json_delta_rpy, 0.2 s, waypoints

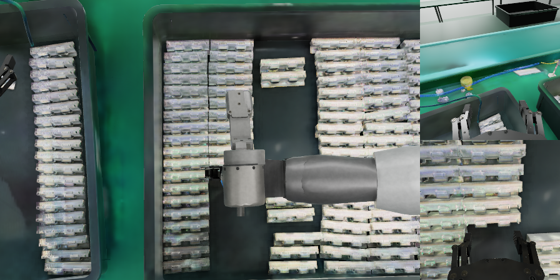R 318 -29 72, 18 1 -98, 0 -100 -1, 64. L 464 339 325, 92 -25 -29, -26 -97 1, 72. Camera 177 20 1046, 20 -1 -98, -4 -100 0

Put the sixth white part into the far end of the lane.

{"right": {"position": {"x": 0.9, "y": -0.7, "z": -14.5}, "rotation": {"roll": -0.5, "pitch": 0.1, "yaw": 0.7}}}
